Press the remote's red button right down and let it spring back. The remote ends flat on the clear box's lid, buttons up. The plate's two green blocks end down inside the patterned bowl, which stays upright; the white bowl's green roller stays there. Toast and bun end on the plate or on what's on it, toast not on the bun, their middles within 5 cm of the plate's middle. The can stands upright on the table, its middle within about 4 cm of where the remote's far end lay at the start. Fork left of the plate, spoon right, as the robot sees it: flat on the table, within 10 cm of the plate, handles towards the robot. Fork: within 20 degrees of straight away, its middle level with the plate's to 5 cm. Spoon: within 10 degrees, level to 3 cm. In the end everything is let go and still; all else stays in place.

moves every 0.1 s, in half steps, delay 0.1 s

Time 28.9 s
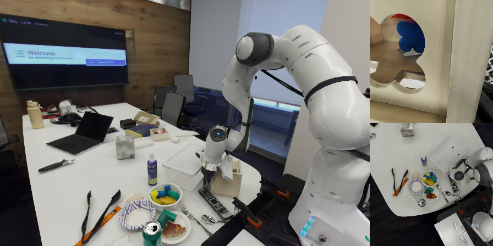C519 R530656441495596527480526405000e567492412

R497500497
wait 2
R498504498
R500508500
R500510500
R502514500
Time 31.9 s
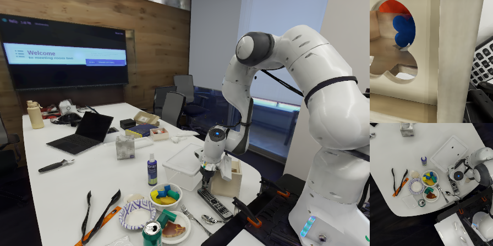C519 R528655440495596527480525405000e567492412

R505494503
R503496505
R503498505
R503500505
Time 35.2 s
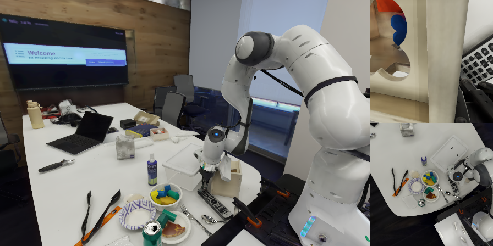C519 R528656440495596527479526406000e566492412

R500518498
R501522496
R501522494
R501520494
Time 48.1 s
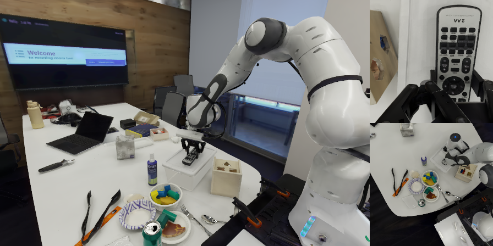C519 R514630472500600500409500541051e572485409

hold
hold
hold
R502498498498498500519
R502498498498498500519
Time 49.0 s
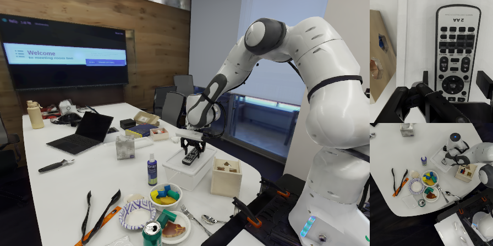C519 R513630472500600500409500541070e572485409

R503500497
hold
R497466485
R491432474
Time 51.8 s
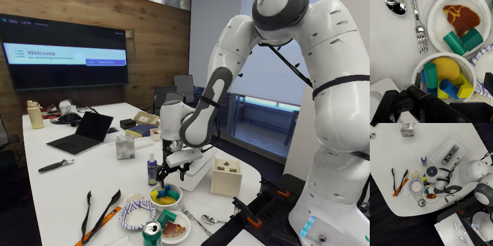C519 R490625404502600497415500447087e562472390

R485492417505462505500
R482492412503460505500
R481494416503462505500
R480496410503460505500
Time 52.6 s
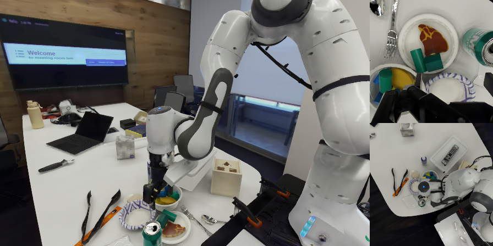C519 R482625378501600499443500418087e556472383

R485506427502466502500
R484504439502472502500
R486508452502476502500
R486512462502482502500
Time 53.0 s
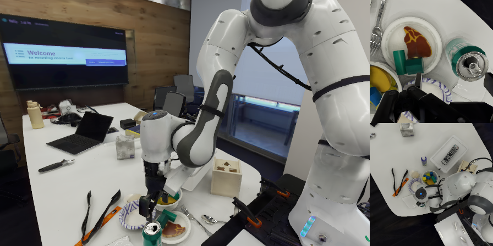C519 R480626367501600499455500410087e553473380

R488516469502484502500
R489516473502486502500
R490514478502488502500
R490514479502490502500
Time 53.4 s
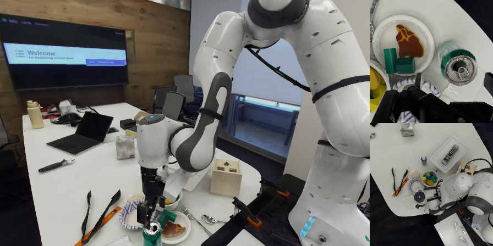C519 R479627363501600499461500408087e551474380

R490512481502490502500
R492512480502490502500
R493510484502492502500
R496508491502494502500
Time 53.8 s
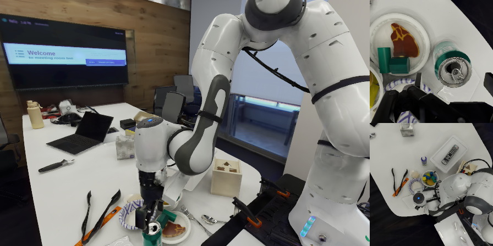C519 R478628360501600499464499407087e549475380

R495506495502494502500
R497504497
R497502497
R498502498
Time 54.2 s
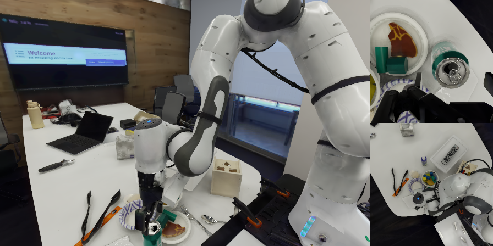C519 R477629360501600499466499406087e549476380

hold
hold
hold
hold
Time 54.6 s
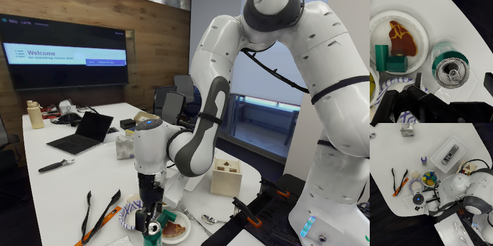C519 R477629360501600500468500405087e549476380

hold
hold
hold
hold
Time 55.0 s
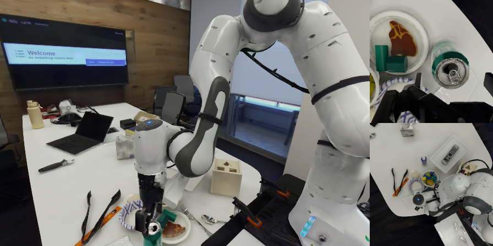C519 R477629360500600500467500405087e549476379

hold
hold
hold
R500516500
R500530500
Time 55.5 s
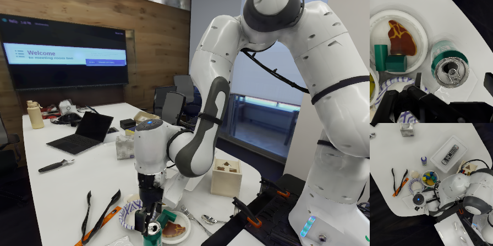C519 R477629360500600500467500406087e548476379

R498534498
R497536497
R494534499
R492530498
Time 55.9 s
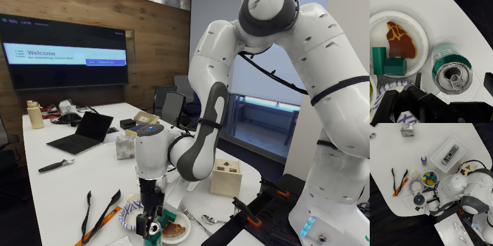C519 R478633360500600500467500406087e546479380

R492526500
R492520500
R494518499
R496518499
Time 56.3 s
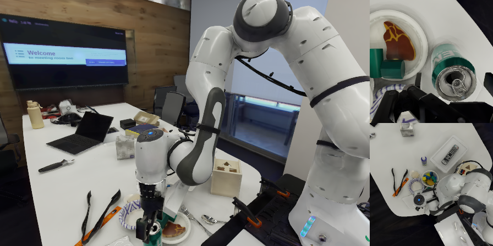C519 R477637359500600500467500406087e544481380

R498516500
R498512500
R496508499
R496504501
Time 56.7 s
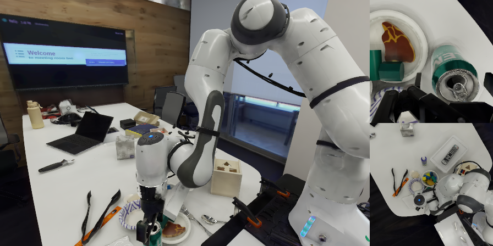C519 R478639359500600500467500406087e543483380

R496502501
R496502501
R496502499
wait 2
R498500500500500500460
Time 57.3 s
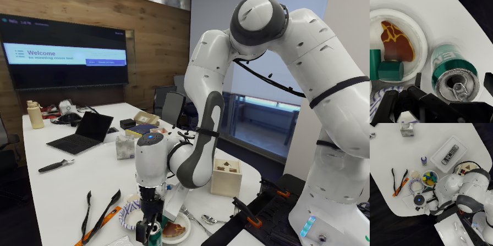C519 R477639359500600500467500406087e542483380

R500500500500500500460
R500500502500500500460
R500500500500500500460
R500500500500500500460
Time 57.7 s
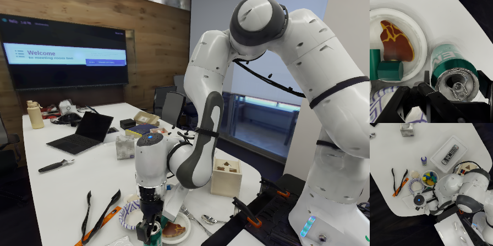C519 R477640359500600499467500406067e542483380

R502500500500500498460
R502500500500500498460
R502500500500500498460
R502462498
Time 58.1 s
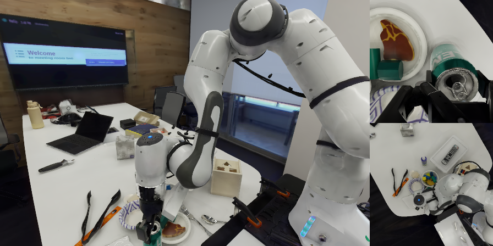C519 R477639359500600500467499406062e542483380

R503424497
R503378497
R508340500
R525322509
R536364512505498495490
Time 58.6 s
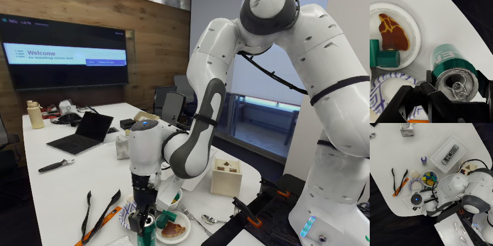C519 R472626357498600498466497406062e548477380

R550368517505496495490
R568414537503496495490
R580444558503496495490
R588470578503498495490
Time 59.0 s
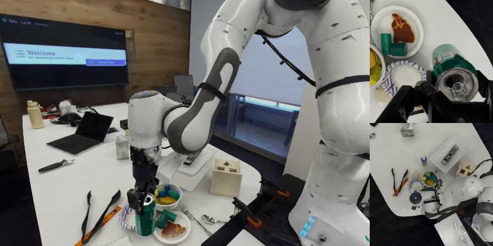C519 R473610359498600499466498406062e559466376

R591494583501498494490
R585508580
R578516574
R561512552
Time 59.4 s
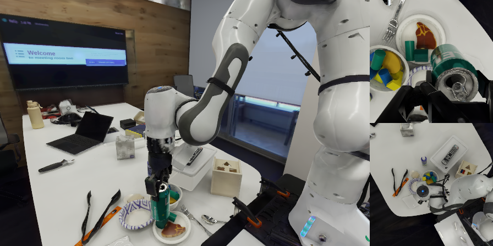C519 R482608371500600500466500406062e567462376

R558514555
R557514559
R563518571e520490500
R555514559e519490496
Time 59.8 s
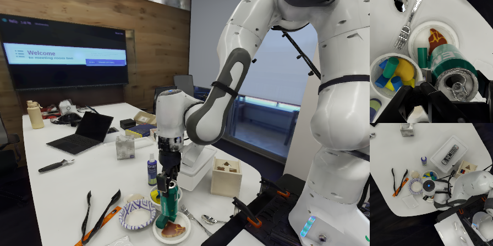C519 R490612381501600499465499406062e569462379

R556514561
R556514563504494501490
R561518570504494501490
R553514556
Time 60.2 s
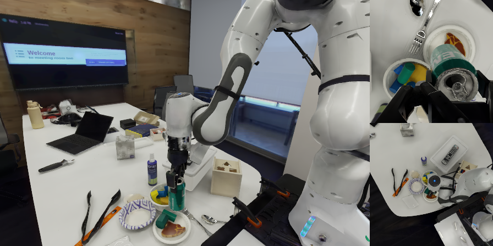C519 R497616391501600499465500406062e570463382

R553516556
R553520558
R558526565
R548522551
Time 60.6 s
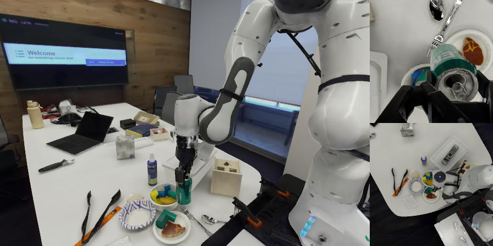C519 R503618399501600501465501406062e572463384

R548526553
R549526556497496503490
R552528564
R542522552
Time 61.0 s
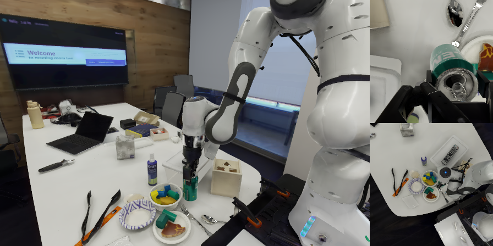C519 R510622408501600501465501406062e574465388

R541524556
R540526560498494502490
R544528571498494502490
R535524559
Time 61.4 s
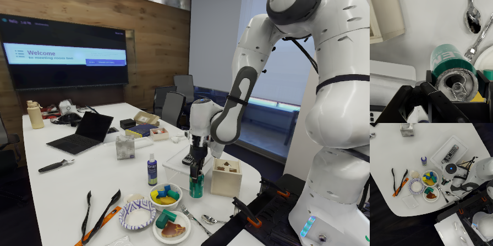C519 R517625417501600501465501406062e576467393

R534528560
R531528556
R531528556
R528524551
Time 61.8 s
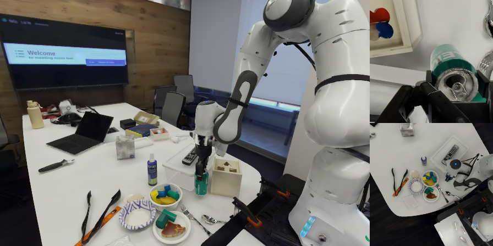C519 R524629427502600500465501406062e578470398

R517518534
R508522522
R502524511
R498526508
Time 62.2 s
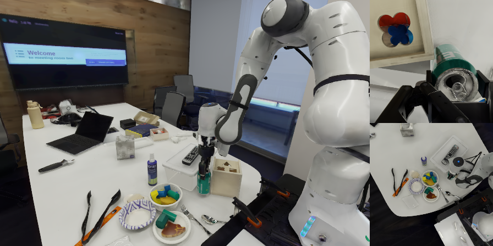C519 R527633432501600500465500406062e580473402

R499526506
R497524505
R497518505
R495516505
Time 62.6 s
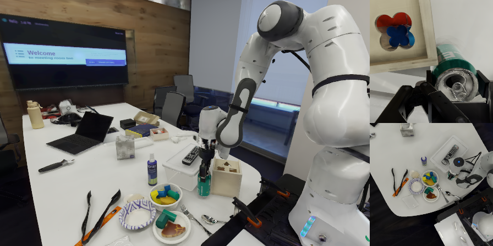C519 R528636433501600499466500406062e579475404

R495516505
R495516503
R495510503
R495506503
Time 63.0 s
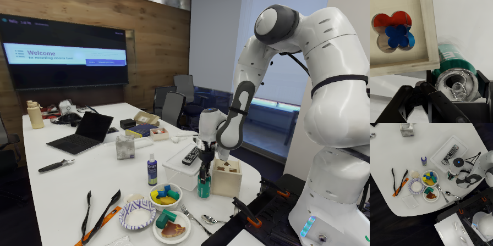C519 R528639433501600499467500406062e577477405

R495502503
R495498505
R495498503
R495498503
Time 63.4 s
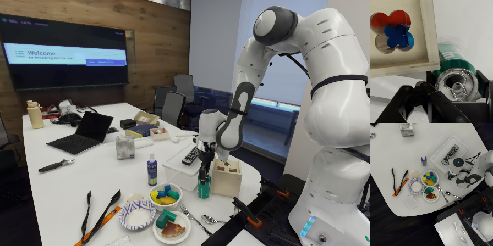C519 R527640433501600499467499406062e577478406

hold
hold
hold
hold
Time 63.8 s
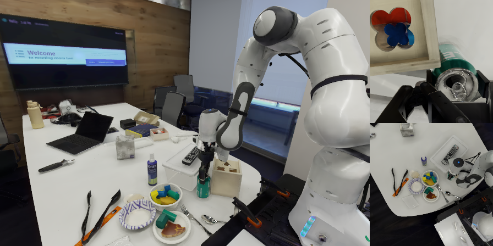C519 R527639433500600500467500406062e577478406

hold
R500500500500500500526
R500500500500500500526
R500500500500500500526
R500500500500500500520
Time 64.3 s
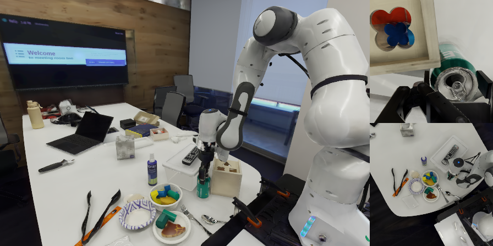C519 R527639433500600500467500406071e577478406

R500500500500500500512
hold
hold
hold
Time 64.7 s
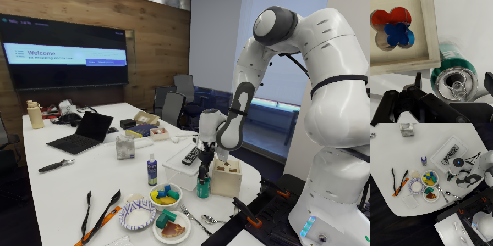C519 R527639433500600500467500406088e577477406

R500464500
R500430500
R501392484498504498495
R512366464497506493495
R523396429495510487478
R531438402492514482482
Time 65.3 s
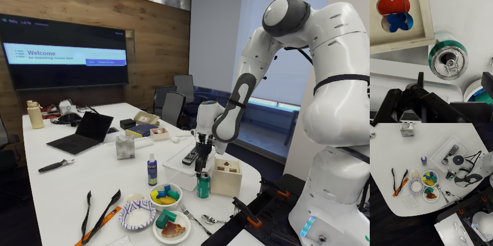C519 R522628433498600500464499407081e581472402

R534478389490518479484
R529506383486524479476
R522518386486526479483
R519520394486526481484
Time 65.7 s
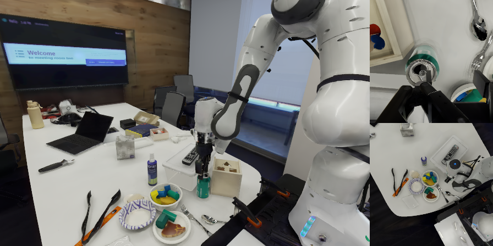C519 R524625420505600496456499410058e580467394

R514524395488526481477
R512528394486526481483
R512530394486526479483
R514536397486526479488
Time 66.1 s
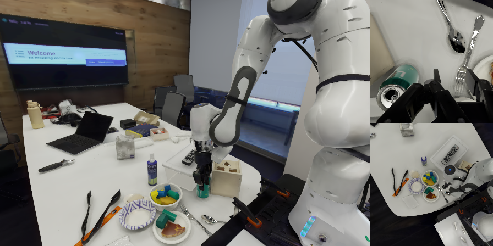C519 R524628407511599491447498415041e576467393

R513540399486528479500
R515542403486528481500
R516556417486526481500
R514566434486524481500
